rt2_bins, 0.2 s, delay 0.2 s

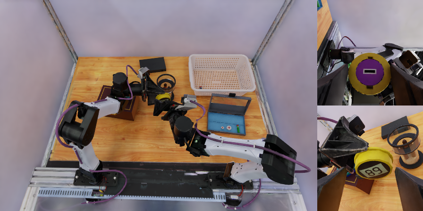R 269 -6 263, 97 24 0, 21 -84 -50, 76. L 311 7 247, 5 -100 2, 2 2 100, 65. Camera -167 0 976, 50 3 -86, 2 -100 -2

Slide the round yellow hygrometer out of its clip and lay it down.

0 124 127 128 128 128 128 26 130 128 128 128 128 128 181
